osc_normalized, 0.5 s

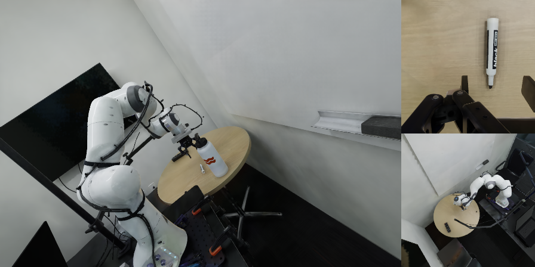R 301 544 110, -5 -17 -98, -98 18 2, 60. Camera 246 -612 647, 13 92 -36, 78 -32 -53

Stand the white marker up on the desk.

[-0.049, 0.027, -0.061, -0.025, 0.005, 0.008, -0.39]
